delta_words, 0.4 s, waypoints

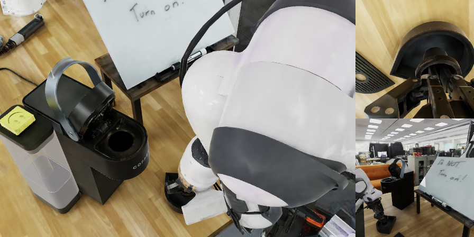R 27 864 489, -10 94 32, -94 1 -33, 12. Camera 923, 0 77 64, 100 0 0

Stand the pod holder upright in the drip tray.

R left 4 down 15 away 7 cw 1 tipleft 1 open 33
